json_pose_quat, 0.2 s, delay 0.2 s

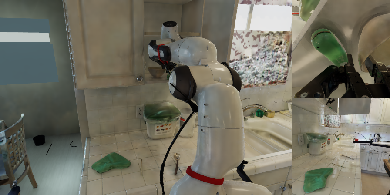R 805 -135 549, 62 -18 -76, 65 66 37, 28. Camera -268 257 730, 92 -22 -31, -24 -97 0
{"arm": {"position": [0.805, -0.135, 0.549], "rotation": [0.338, 0.410, 0.845, 0.058], "gripper": 0.028}}

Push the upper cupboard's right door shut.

{"arm": {"position": [0.749, -0.118, 0.586], "rotation": [0.334, 0.360, 0.870, 0.050]}}
